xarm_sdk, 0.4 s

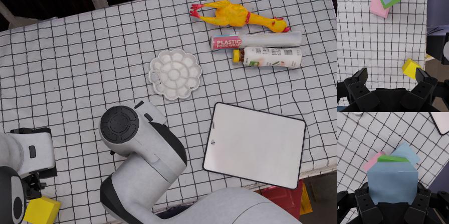R 352 38 187, 0 0 -100, -84 -54 -1, 66. L 334 250 320, 1 0 -100, -100 -2 -1, 85. Camera 230 -26 1096, 21 -4 -98, -19 -98 0
right.set_servo_cartesian([352.3, 37.6, 187.4, -179.6, 0.0, -57.2])
right.set_gripper_position(657)
left.set_servo_cartesian([334.0, 249.6, 320.5, -179.3, 0.1, -88.9])
left.set_gripper_position(849)

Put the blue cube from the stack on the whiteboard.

right.set_servo_cartesian([351.3, 32.4, 206.2, -179.6, 0.0, -57.2])
right.set_gripper_position(255)
